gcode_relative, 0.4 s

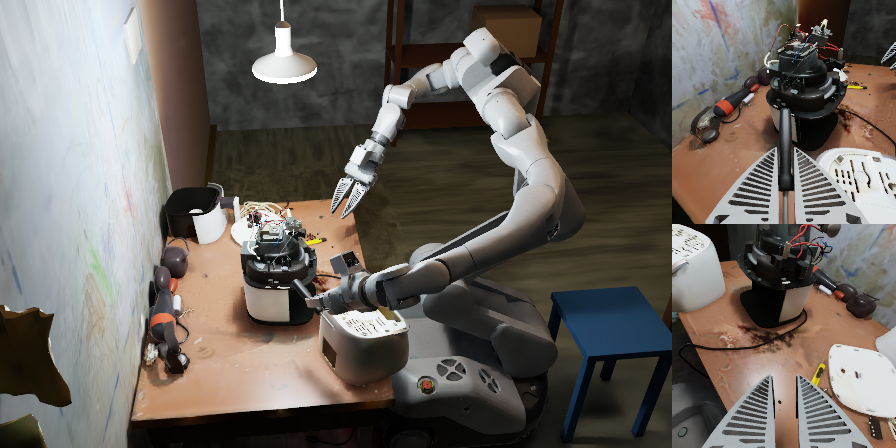R 384 -84 137, 54 43 -72, 75 -63 18, 29. L 500 393 199, 47 -63 -62, -85 -51 -12, 18. Camera 583 1626 1269, -9 -82 -56, -99 11 0

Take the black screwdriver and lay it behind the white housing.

T1 G91 G1 X2.7 Y-13.5 Z-18.7 A1.6 B2.3 C-8.5 S28.8
T2 G91 G1 X45.5 Y10.3 Z-27.4 A0.6 B2.9 C7.9 S0.0
